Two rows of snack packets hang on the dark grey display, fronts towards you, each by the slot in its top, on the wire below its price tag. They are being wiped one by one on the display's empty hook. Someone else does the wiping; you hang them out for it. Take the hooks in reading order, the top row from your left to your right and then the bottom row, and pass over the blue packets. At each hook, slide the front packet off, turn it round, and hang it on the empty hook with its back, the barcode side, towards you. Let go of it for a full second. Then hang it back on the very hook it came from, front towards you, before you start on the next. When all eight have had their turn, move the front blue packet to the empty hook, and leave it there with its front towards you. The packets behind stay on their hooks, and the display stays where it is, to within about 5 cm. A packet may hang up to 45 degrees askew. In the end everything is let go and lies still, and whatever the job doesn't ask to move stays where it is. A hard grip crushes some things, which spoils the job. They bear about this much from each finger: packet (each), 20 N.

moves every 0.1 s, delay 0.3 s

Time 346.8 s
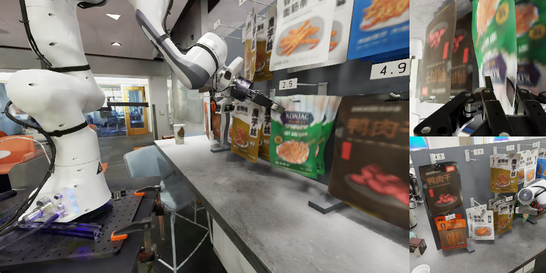C512 R563515381579550464542500591023e423419374

R500500501501500500494
hold
hold
hold
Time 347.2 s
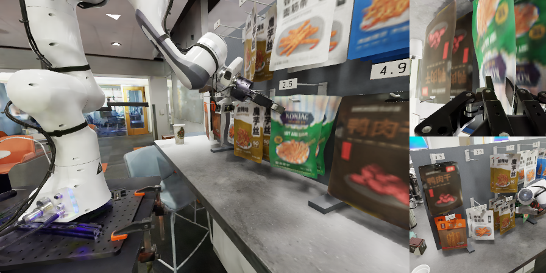C512 R563515381579550464542500591019e423419374

hold
hold
hold
hold
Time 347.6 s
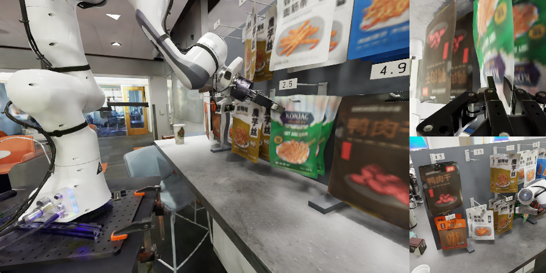C512 R563515381579550464542500591017e423419374

hold
hold
hold
hold
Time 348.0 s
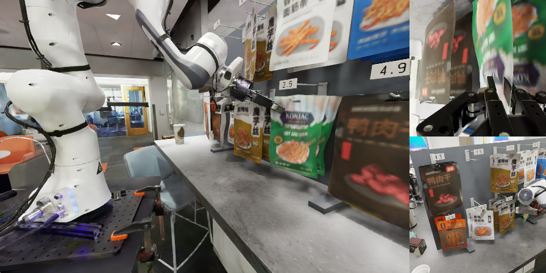C512 R563515382579550464542499591017e423419374

hold
hold
hold
hold
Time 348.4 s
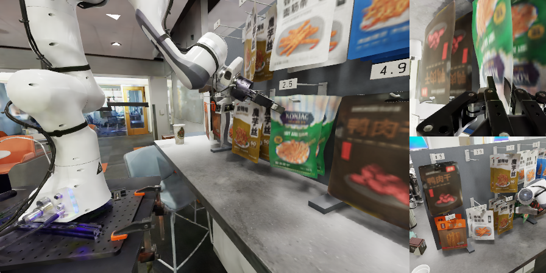C512 R563515382579550464542499591017e423419374

R500500500500500500492
R500500500500500500492
R500500500500500500494
hold
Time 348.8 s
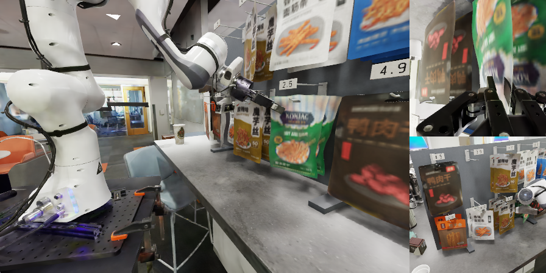C512 R563515382579550464542499591015e423419374

hold
hold
hold
hold
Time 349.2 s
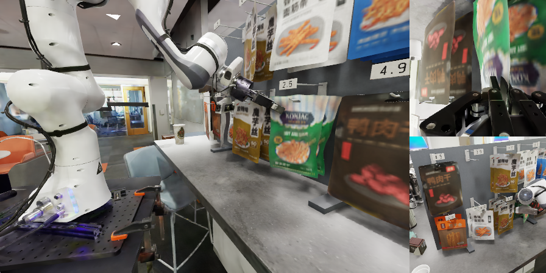C512 R563515382579550464542499591010e423419374

hold
hold
hold
hold
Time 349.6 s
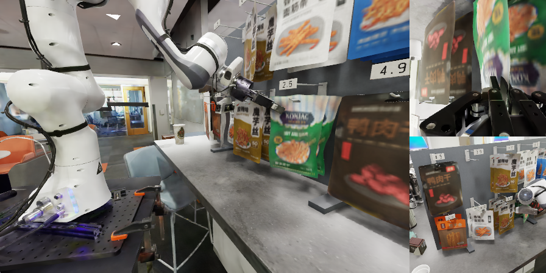C512 R563515382579550464542499591010e423419374

hold
hold
hold
hold
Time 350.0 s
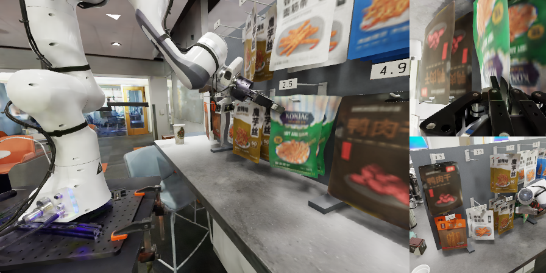C512 R563515382579550464542499591010e423419374

hold
hold
hold
hold
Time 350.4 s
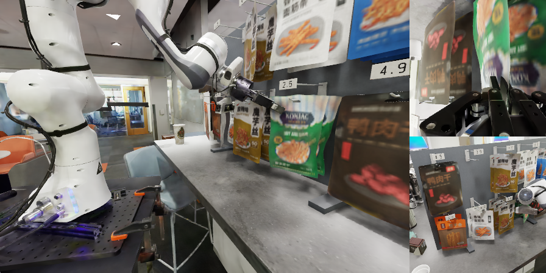C512 R563515382579550464542499591010e423419374

R500500499499500500522
R500500499499500500522
R500500499499500500519
R500500500499500500510
hold
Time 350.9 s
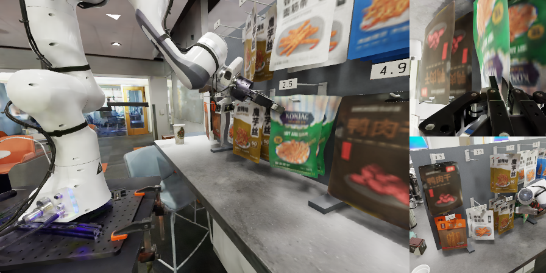C512 R563515382579550464542499591022e423419374

hold
hold
hold
hold
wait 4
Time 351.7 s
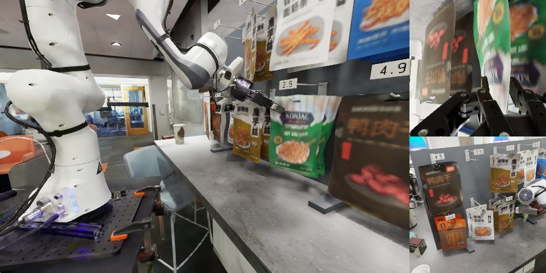C512 R563515381579550464542500591032e423419374

hold
hold
R499500500500500500493
R499500500500500500493
R499500500500500500495
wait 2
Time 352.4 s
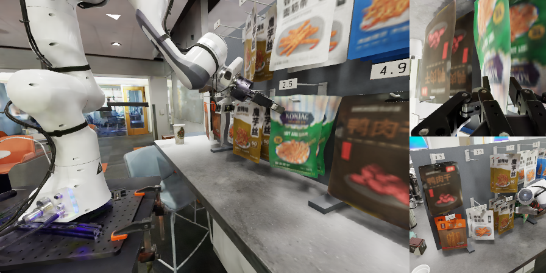C512 R563515382579550464542500591024e423419374

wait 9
R500500499501500500492
R500499499501500500492
R500499499501500500494
hold
hold
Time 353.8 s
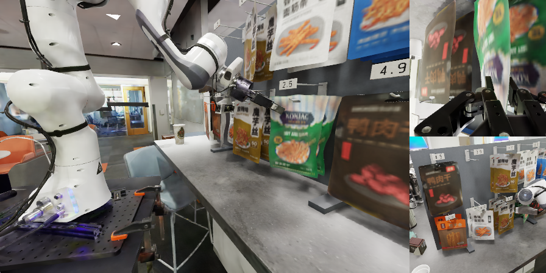C512 R563515382579550464542500591019e423419374

hold
hold
hold
hold
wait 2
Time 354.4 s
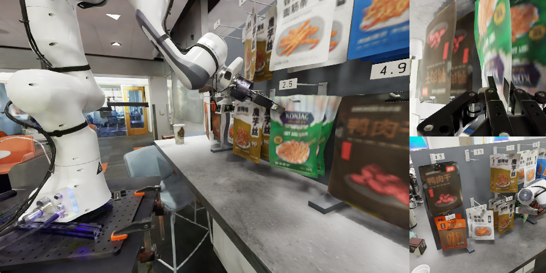C512 R563515381579550464542500591016e423419374

hold
hold
hold
hold
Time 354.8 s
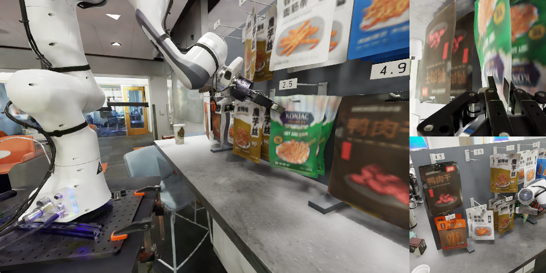C512 R563514381579550464542500591016e423419374

hold
R500501500500500500493
R500501500500500500493
R500501500500500500495
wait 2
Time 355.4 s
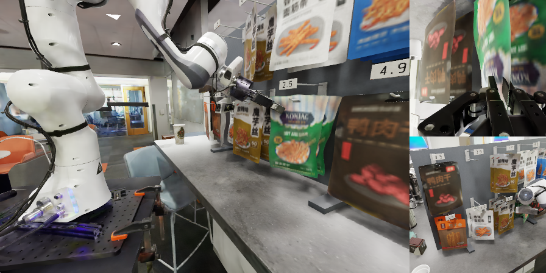C512 R563514382579550464542500591010e423419374

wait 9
R500501500500500500523
R500501500500500500523
R500500500500500500520
R500500501500500500511
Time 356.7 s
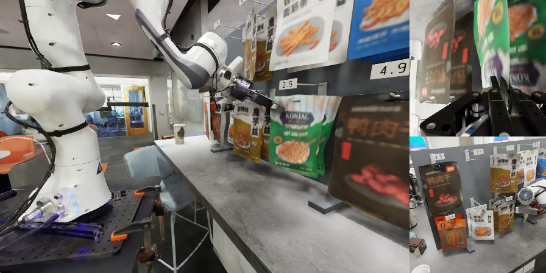C512 R563514381579550464542499591012e423419374

hold
hold
hold
hold
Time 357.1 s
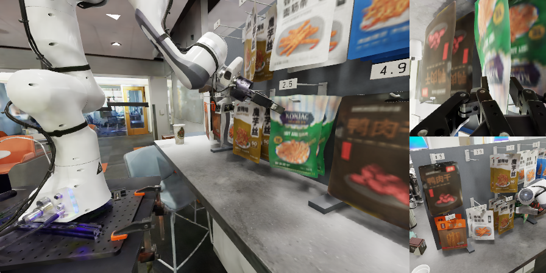C512 R563515381579550464542499591033e423419374

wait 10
R501500500500500500491
R501500500500500500491
R501500500500500500493
hold
hold
hold
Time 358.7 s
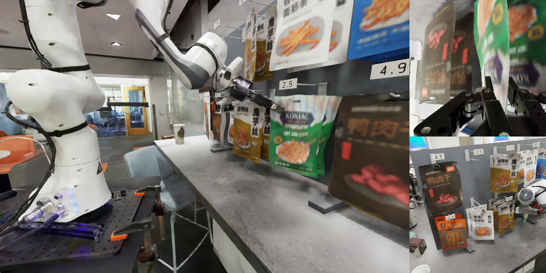C512 R563515382579550464542499591023e423419374

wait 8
R500500499499500500493
R500500499499500500493
R500500499499500500495
hold
hold
hold
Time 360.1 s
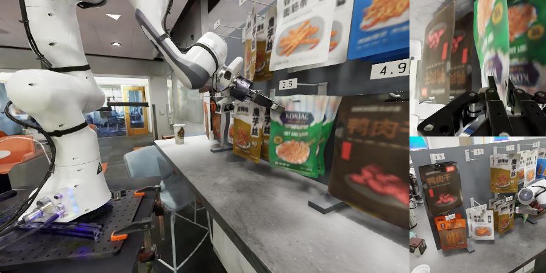C512 R563515382579550464542499591016e423419374

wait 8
R500500501500500500493
R500500501500500500493
R500500500500500500495
hold
hold
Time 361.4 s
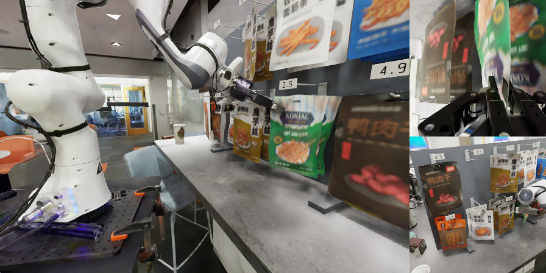C512 R563514381579550464542500591012e423419374

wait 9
R497499499
R494498498
R490498497
R486497495
R481496493
R476495491
R471495488
R467494486
R463495484
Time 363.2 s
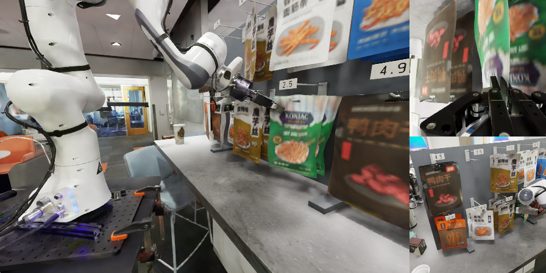C512 R563514381579550464541501591009e422419374

R460495483
R457496481
R455498480503501500500
R448498479504502501500
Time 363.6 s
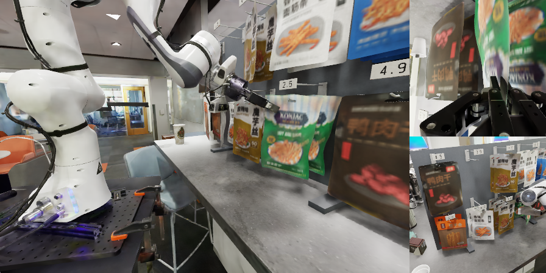C512 R556513379579549463541502591009e415417374

R444494480503501500500
R438478489503500499500
R431465497503499499500
R431453509503496500500
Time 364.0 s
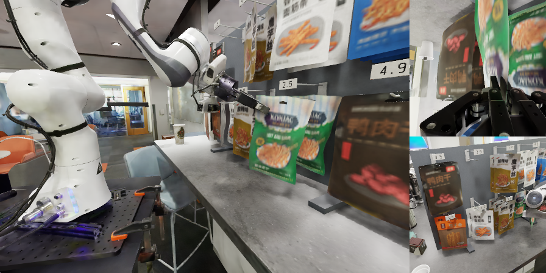C512 R546515374578551463541503591009e405417373

R433445518502493500500
R439443526502489499500
R444444532502486498500
R448446538502482498500
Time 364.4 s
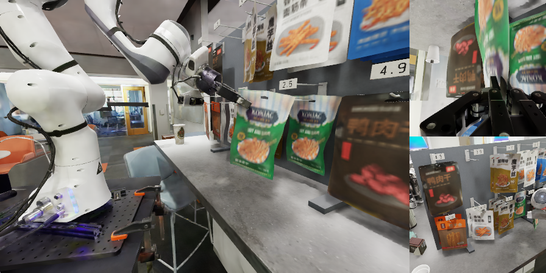C512 R533508375577554466540502592009e388419372

R451447541502480499500
R454447544502477500500
R457448545502476500500
R461451546502474500500
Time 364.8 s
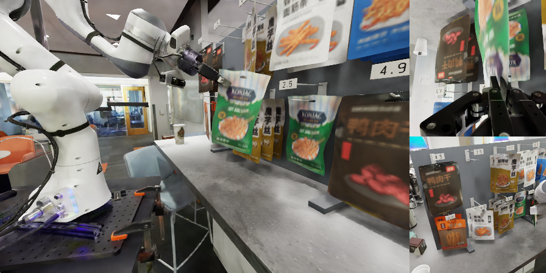C512 R519490388582554479524501597009e363429362

R464454545502473501500
R469457543502473501500
R474457542502473501500
R479457542502473500500
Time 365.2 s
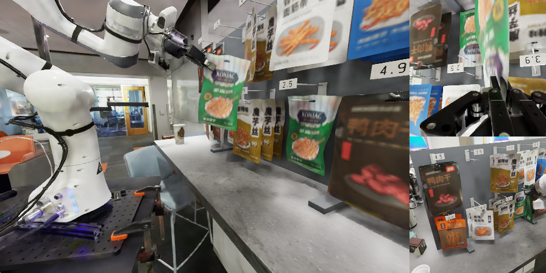C512 R508475402584554500499501600009e356440343

R482458541502473500500
R485460540502473501500
R487461540501473501500
R490462539501472501500
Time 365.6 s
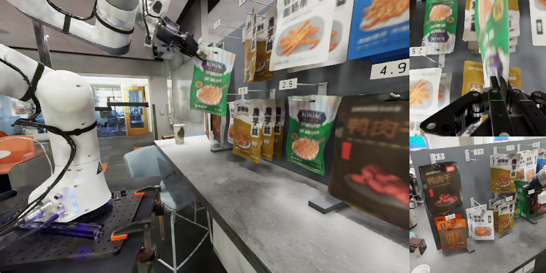C512 R502464415581554523472501596009e361446326

R492462539502472501500
R495464538502472501500
R497465538502472501500
R500466538502472500500
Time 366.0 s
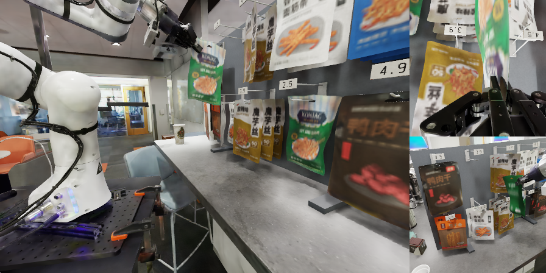C512 R499455426573554541450501587009e373447316

R502466538502472500500
R505467538502473500500
R508468537502473500500
R511469537503473500500
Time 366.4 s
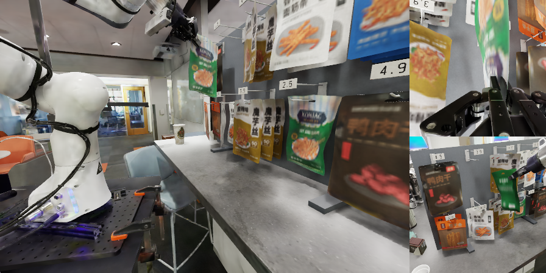C512 R497445437557554562426501567009e392448308

R514469536503472500500
R519470536503472501500
R522471534504474501500
R519476526503481501500e553500518
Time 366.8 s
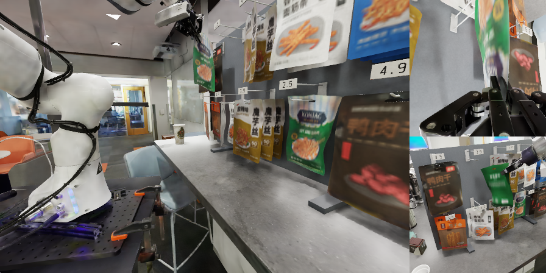C512 R499439446541553574412501548009e410449307

R520481521503487501500e539497519
R520485516502491500500
R520487513502494500500
R517489511502496500500
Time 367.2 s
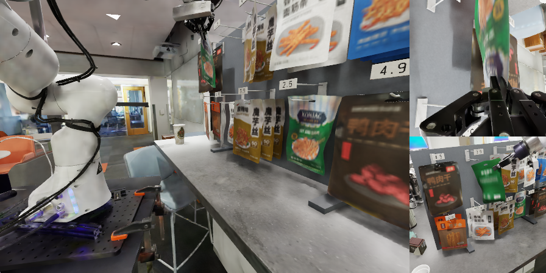C512 R505434455521551583403500524009e431450310

R515490510501497501500
R513492509
R513492508
R512492508
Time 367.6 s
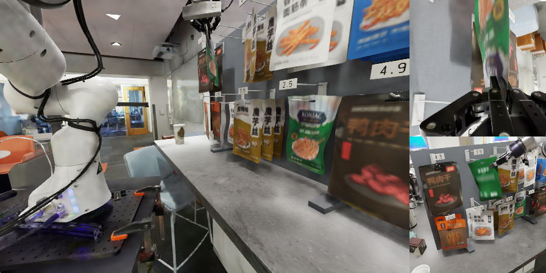C512 R510432458517551585402501520009e437450313

R512493508
R512493508
R511493507
R508493506
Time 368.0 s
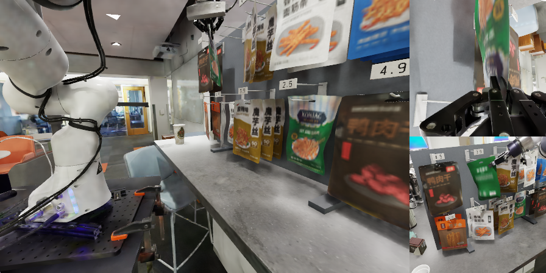C512 R512432459517551584402501519009e439449315

R505493505
R503493504
R503493503
R503495503
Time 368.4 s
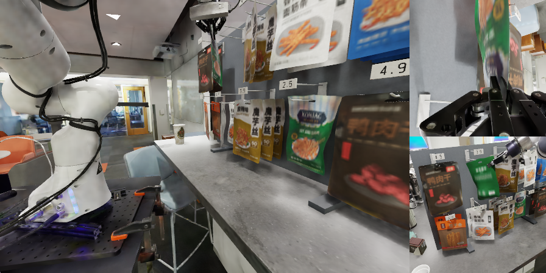C512 R515432460517551584402501519009e440449317

R502497502
R501499502
hold
hold
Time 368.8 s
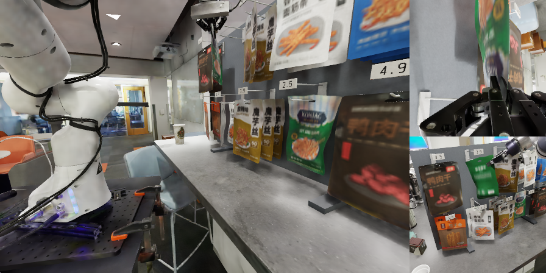C512 R515431461516550585402500519009e440448317

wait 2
R501498498501501500500
R503495497
R506494498
R507494499501502500500
R508497501
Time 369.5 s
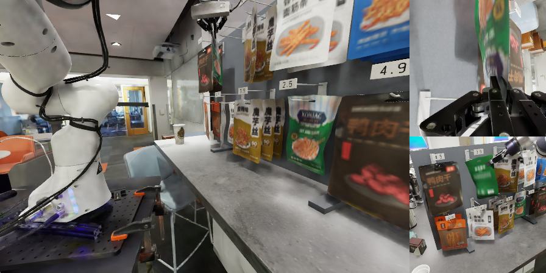C512 R516430461516550585402499519009e441448318

R509499503
R510500505
R511499506
R511500506
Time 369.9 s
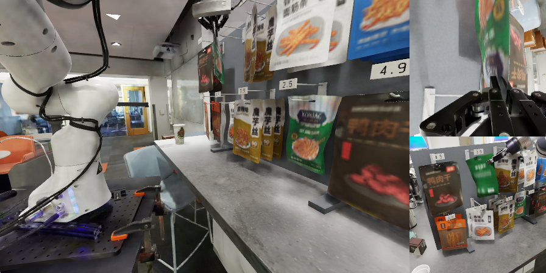C512 R517429460517550585402499520009e441447318

R511501506
R510501505
R509502505
R509502505
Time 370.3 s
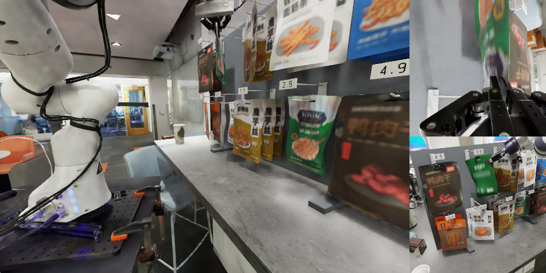C512 R520430461517550585402499520009e442447320

R508502505
R506501504
R504499503
R503499502
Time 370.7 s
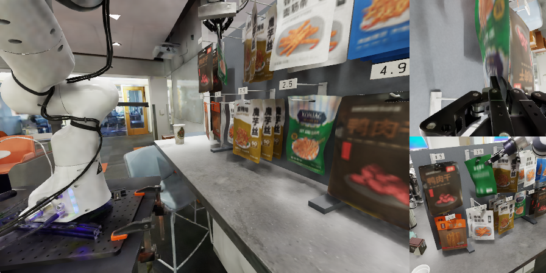C512 R522431462516550585402499520009e444447321

R503499502
R503499502
R502499502
R502499501
hold
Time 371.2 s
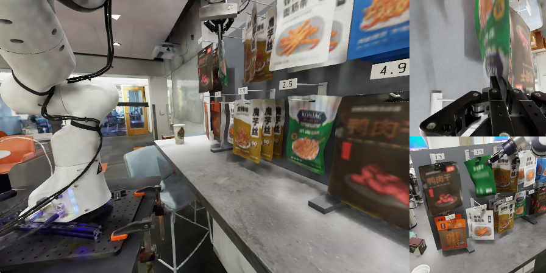C512 R523431463516550585402499520009e444447322

hold
hold
hold
hold
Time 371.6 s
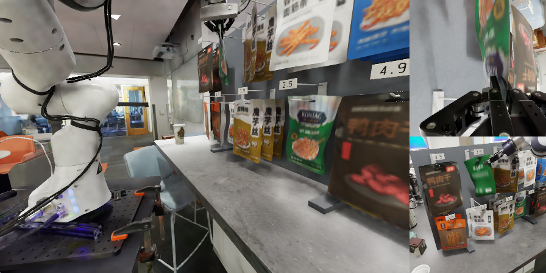C512 R524431463517550585402499520009e444446322

R499500500500500500525
R499500500500500500525
R499501500499500500522
R498502500499500500513
R498502500
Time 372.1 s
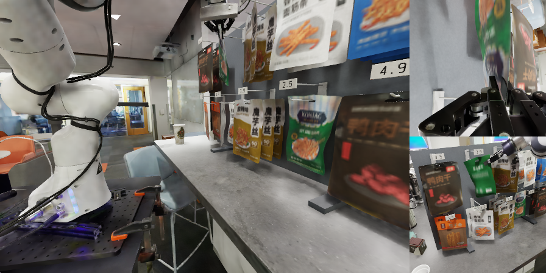C512 R524430463518549585402499521021e444446322

R498502499
R498502499
R498502499
R499502499
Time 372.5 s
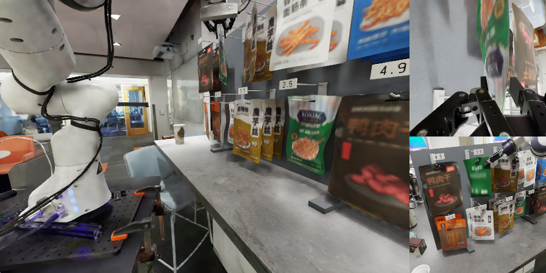C512 R524430463518549585402499521034e444446322

R499502499
R499502499
R499502498
R499502498
R499502498
R503503497500502500500
R506504496500504500500
R509505496500506500500
R510505496500507501500
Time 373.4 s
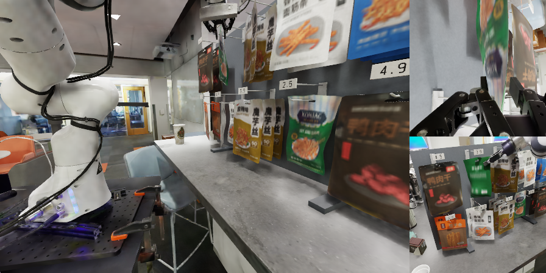C512 R524431464518550585402500520034e444446322

R510503497501507501500
R511503498501507500500
R512503498501508500500
R511503499501507500500
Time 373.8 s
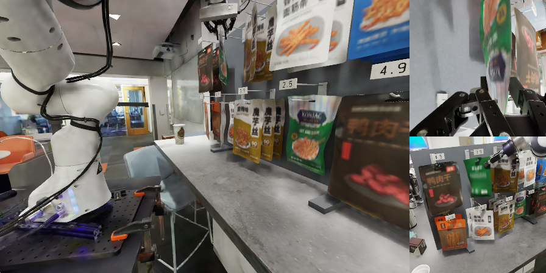C512 R525432462520551584403500524034e443446322

R509503500501506500500
R508502500501504500500
R507501501501503500500
R507501500502503500500
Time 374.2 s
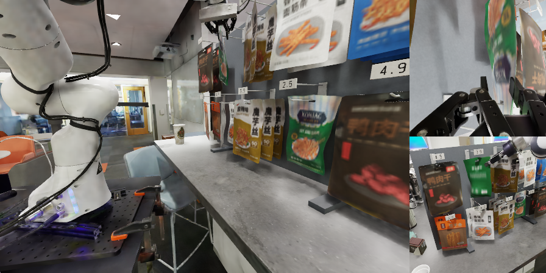C512 R526433461524551583404500528034e442445322

R507500500502503500500
R505501500
R503501500
hold
